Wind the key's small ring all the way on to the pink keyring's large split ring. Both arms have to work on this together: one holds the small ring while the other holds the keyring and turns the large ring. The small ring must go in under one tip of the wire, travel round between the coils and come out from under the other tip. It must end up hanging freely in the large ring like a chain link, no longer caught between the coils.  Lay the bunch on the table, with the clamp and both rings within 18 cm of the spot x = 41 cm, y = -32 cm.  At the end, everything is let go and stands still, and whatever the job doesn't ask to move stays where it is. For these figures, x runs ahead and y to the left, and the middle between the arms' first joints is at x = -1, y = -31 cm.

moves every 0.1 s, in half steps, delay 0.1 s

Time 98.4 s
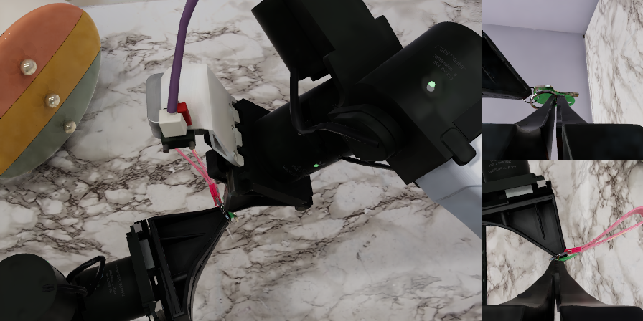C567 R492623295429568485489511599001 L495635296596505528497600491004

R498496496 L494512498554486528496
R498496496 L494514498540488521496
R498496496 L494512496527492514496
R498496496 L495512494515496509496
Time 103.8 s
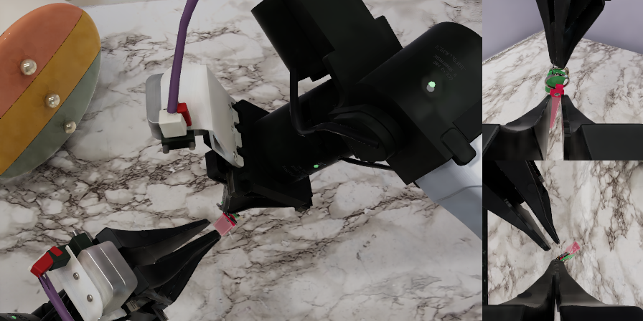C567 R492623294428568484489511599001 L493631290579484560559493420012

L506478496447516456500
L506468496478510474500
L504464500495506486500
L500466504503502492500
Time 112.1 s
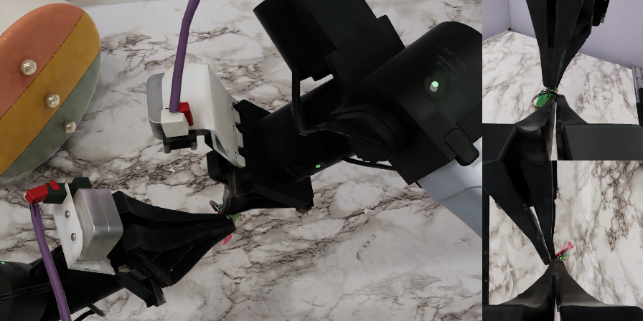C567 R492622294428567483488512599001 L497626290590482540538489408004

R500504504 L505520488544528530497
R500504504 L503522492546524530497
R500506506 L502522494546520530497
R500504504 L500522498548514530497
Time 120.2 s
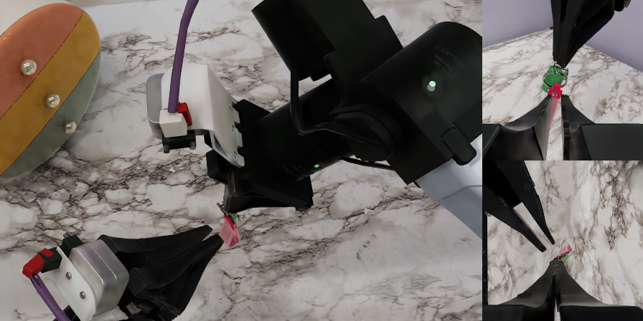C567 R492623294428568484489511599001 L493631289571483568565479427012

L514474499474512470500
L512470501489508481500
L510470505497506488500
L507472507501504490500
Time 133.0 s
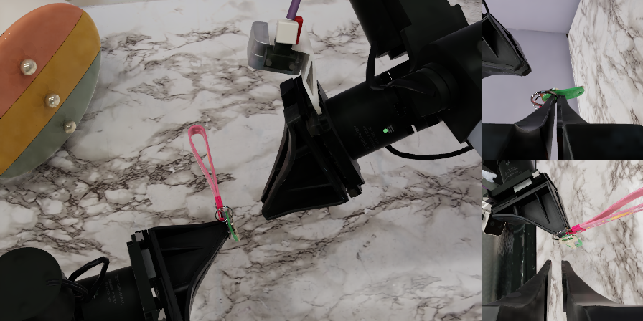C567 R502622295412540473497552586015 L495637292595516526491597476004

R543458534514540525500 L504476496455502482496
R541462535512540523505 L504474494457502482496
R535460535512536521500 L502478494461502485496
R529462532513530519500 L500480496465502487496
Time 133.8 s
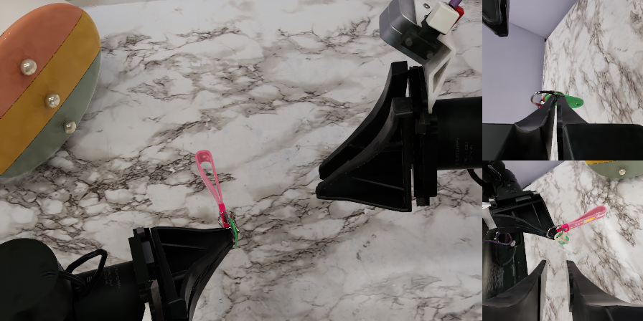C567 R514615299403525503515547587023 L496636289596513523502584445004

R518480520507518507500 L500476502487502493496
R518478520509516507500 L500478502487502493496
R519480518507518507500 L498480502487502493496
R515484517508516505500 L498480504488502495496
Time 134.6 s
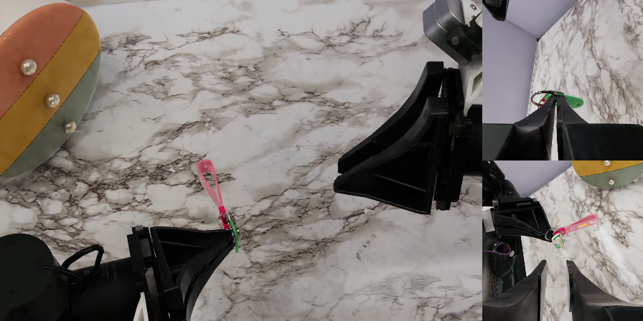C567 R518612300402519512519547586023 L496635288597511522506577436004

R503498516504508498500 L498484504
R503498516504508498500 L500488502
R503500514504508498500
R503500510502506498500
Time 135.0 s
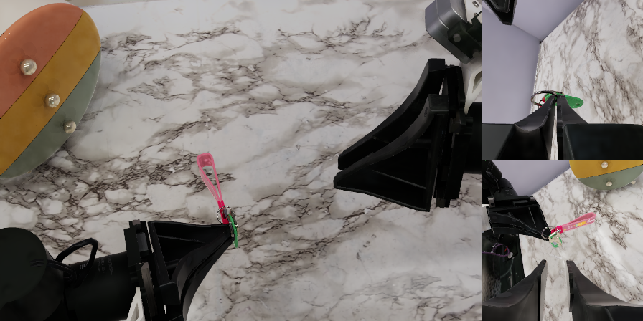C567 R518612301403519513521546586023 L496633289597510522506577437004

R502500506
hold
hold
hold
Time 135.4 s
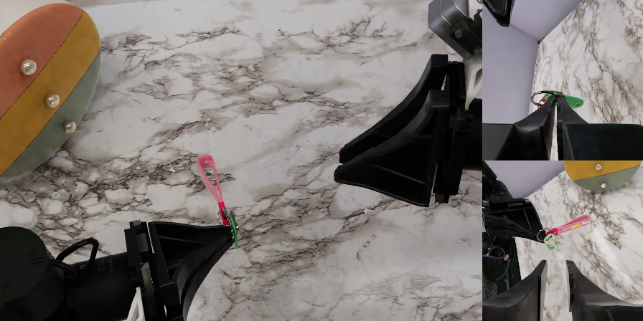C567 R518612302403519516523545586023 L496633289597510521506577436004

hold
R521504494505510492500 L494518504495488510496
R541510487511520487500 L490538505489476517496
R558516483516528479500 L485554507484464527496
R566520479518532475500 L482558505483458531496
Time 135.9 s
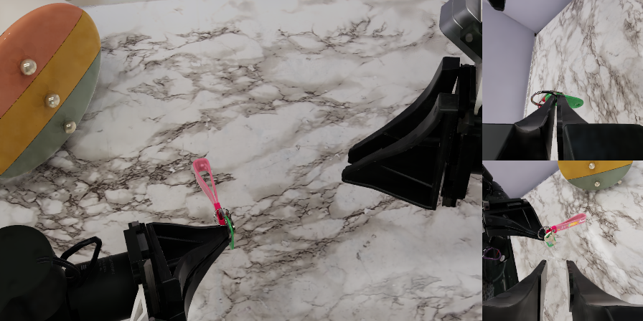C567 R521612302405521522529542586023 L495637289595515526506574433004

R565526485518534473500 L478560504485456533496
R567538489514534473500 L471562510485452535496
R567544491512536471500 L469564514483452535496
R567542491512536471500 L469564514483450535496
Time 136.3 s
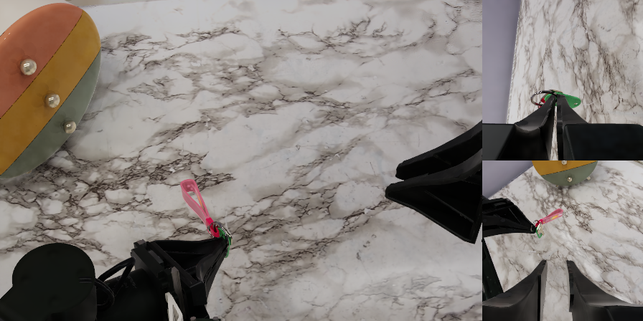C567 R531612298413527540547529583023 L493645289586532539507569428004

R569538492514536471500 L468560518483450535496
R571536492514536471500 L472566518481450535496
R573536492514536471500 L474576522477450536496
R573536492514536471500 L478580526477452536496
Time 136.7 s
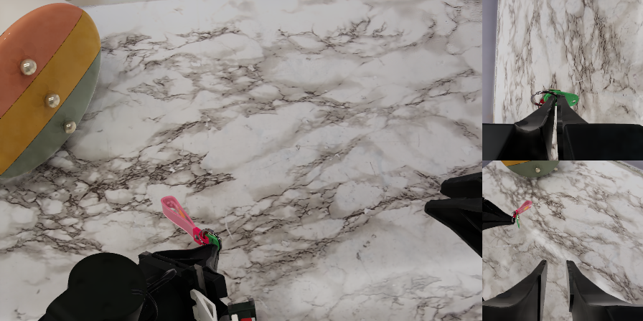C567 R541615296425532558564515575023 L491654289570549551511563423004

R552532498508526477500 L489580537477456536496
R532526505503516484500 L498580546477462534496
R513522509499506490500 L499558536484472527496
R507522509495502494500 L509550537486482521496
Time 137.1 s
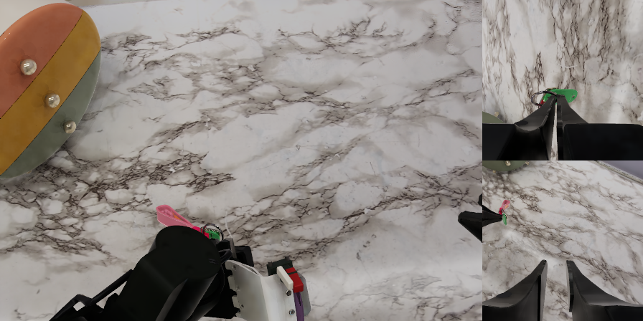C567 R548617294436534569574504567023 L491665295551567554515555418004

R503520508495500494500 L517546539486490519496
R502520506494500496500 L521534534489494513496
R502514506 L523542538487496513496
R500508502 L521546534487498515496
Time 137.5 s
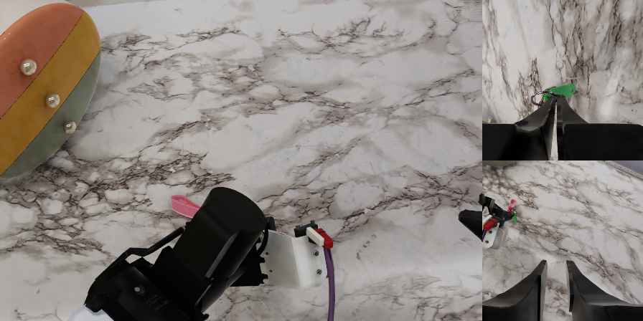C567 R549619295437537569575504566023 L494671301543574551515550415004

L529546544487498515496
L524550546485496515496
L508538527489498513496
L504532520489498511496
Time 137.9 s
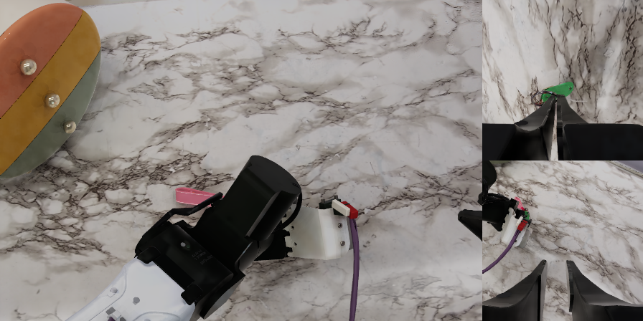C567 R549619295438537569575503566023 L500677308539579547513546412004

L503528514491498509496
L511528519491500509496
L505526512493500507496
L501526508493500507496
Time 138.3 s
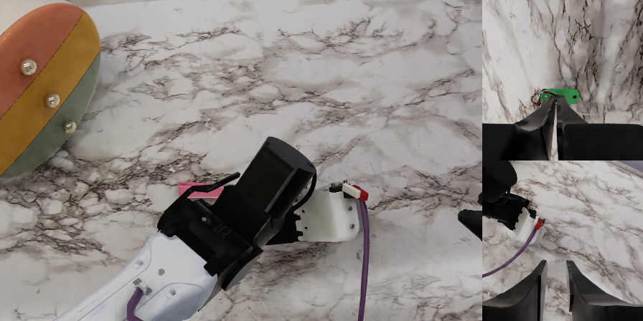C567 R549619295438537569575503566023 L503679312537581545512544411004

L500522506494500505496
L501522510494500505496
L503522510494500505496
L501522508494500505496
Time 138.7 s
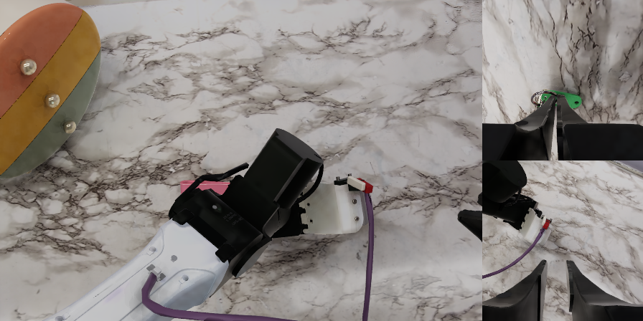C567 R549620295438538569575503566023 L504681314535583544512542410004

L504522506494500505496
L500520504496500506496
L498516502496500506496
L494514498496500506496
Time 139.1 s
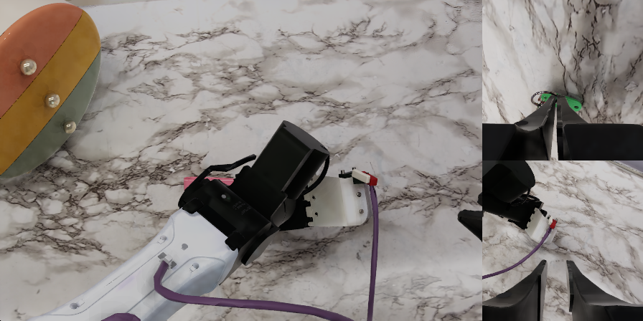C567 R549620295438538569575503566023 L505682316535584542511541410004

L494512496
L494512496
L494514496
L494512498
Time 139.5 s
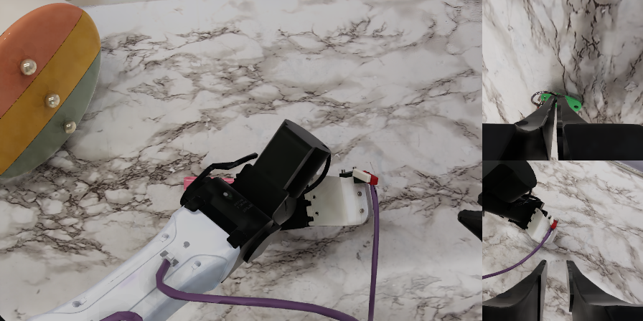C567 R549620295438538569575503566023 L505683316534584542511540409004

L494510498
L496504500
hold
hold
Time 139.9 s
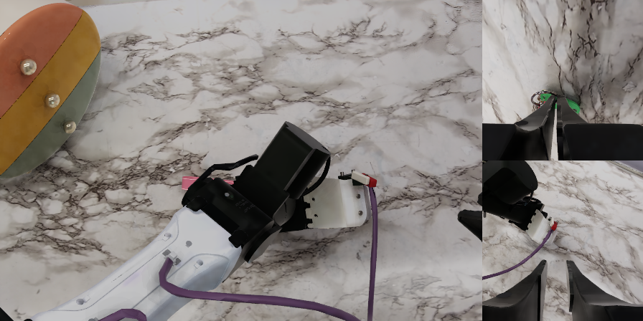C567 R549620295438538569575503566023 L504684315533585541511539409004

hold
hold
L498500502502500500514
L500500500502500500508
L500500500502500500507
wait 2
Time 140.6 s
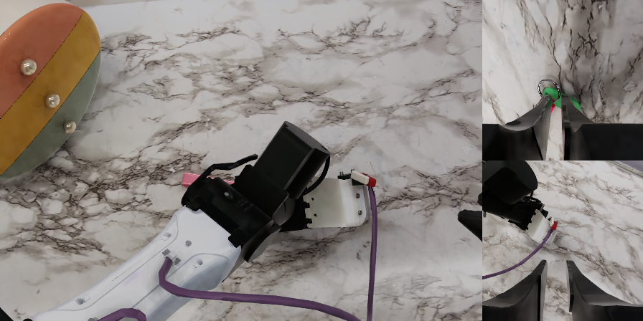C567 R549620295438538569575503566023 L504684315533585541511539409013

hold
hold
L500498498
L498498498
L495488492
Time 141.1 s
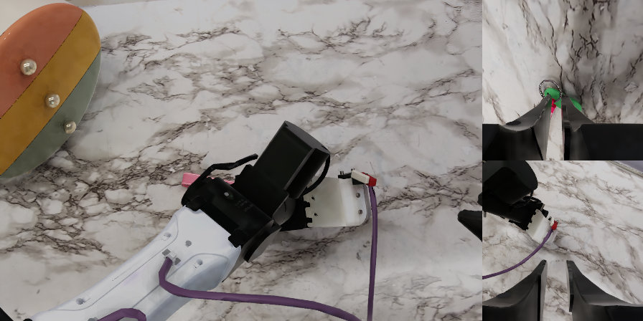C567 R549620295438538569575503566023 L504684315533585541511540409013

L491478487
L487464483
L484446481
L472412478
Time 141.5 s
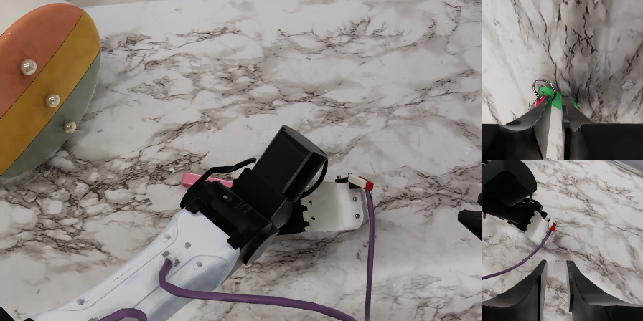C567 R549620295438538569575503566023 L503685314532586540511539408013

L460386477
L444370473
L430364470
L444406471
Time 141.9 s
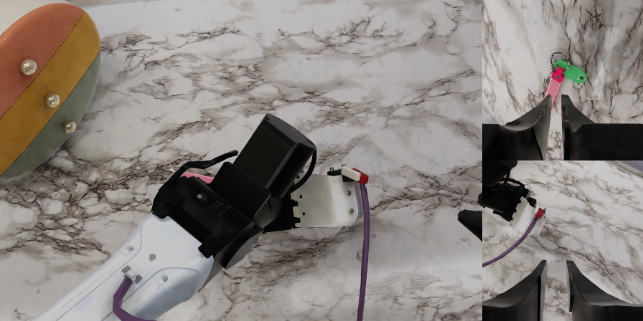C567 R549620295438538569575503566023 L499670313533584543512542410013

L466446475494502504500
L488478479494504502500
L497490484494506502500
L501488488496504500500
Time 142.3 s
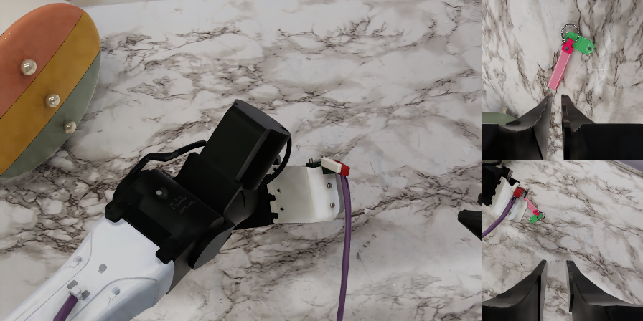C567 R549620295438538569575503566023 L493662311532584543512542410013

L503486490
L503486492
L506482496
L506482500
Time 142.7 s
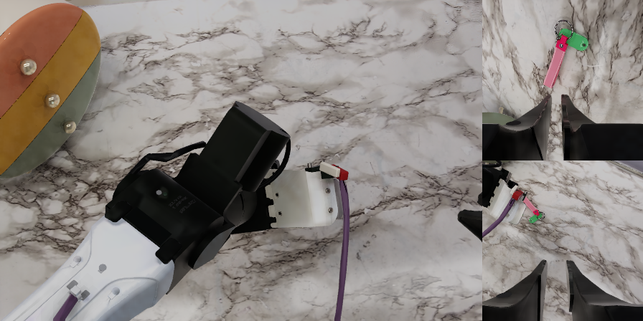C567 R549620295438538569575503566023 L492663309531586540511539409013

L506482502
L504488502
L502490502
L502494502
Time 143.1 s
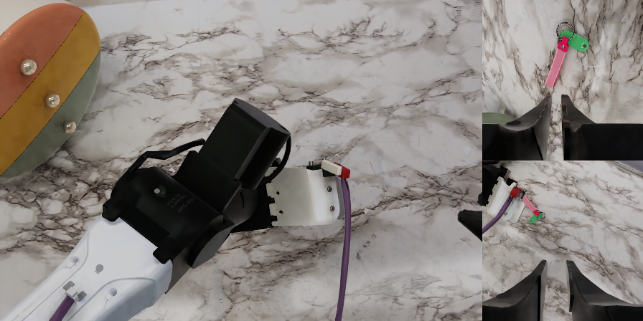C567 R549620295438538569575503566023 L493661309532585541511539409013

hold
hold
hold
hold
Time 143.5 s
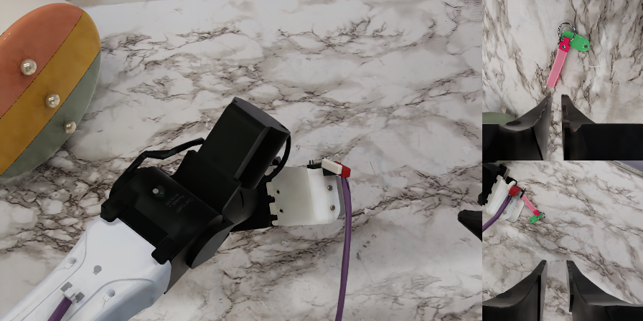C567 R549620295438538569575503566023 L493661309533585541511540409013

hold
hold
hold
hold
